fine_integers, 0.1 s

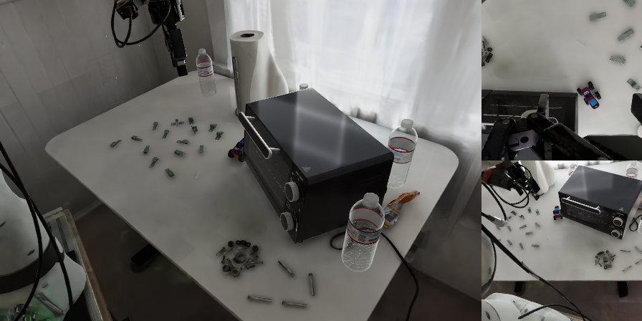R 432 209 327, -3 -12 -99, 20 97 -12, 87. Camera 190 -541 647, 35 70 -62, 86 -51 -9
43208,20923,32679,-3215,-31026,1852,8740

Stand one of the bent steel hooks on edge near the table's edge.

46069,25967,25518,-3518,-29739,1612,8740
